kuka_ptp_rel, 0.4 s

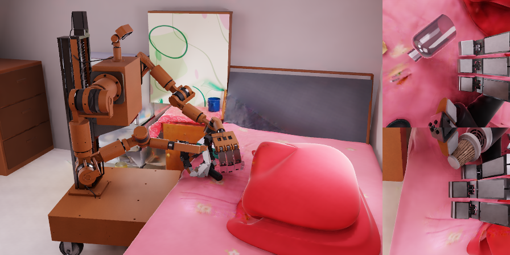R joints 90 -92 -119 -107 -55 37 28, 410 -184 34, -19 -19 -96, -62 79 -4, 18, tips -137 -54 129, -137 -96 122, -91 -103 116, -71 -129 105. L joints -138 -104 -55 20 -116 -49 -62, 528 -90 28, -9 24 -97, 86 -47 -19, 35, tips -132 64 126, -131 103 125, -107 130 125, -83 154 113. Camera 570 -1773 860, -10 93 -34, 99 11 0

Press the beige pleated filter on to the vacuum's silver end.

R: PTP_REL {A1 1.13, A2 -1.04, A3 -0.11, A4 1.50, A5 -0.48, A6 0.01, A7 0.14}
R: GRIP(16.6)
L: PTP_REL {A1 0.00, A2 0.00, A3 0.00, A4 0.00, A5 0.00, A6 0.00, A7 -0.06}
L: GRIP(34.9)
L: SET_thumb({thumb_x -0.9, thumb_y -0.1, thumb_z -0.1})
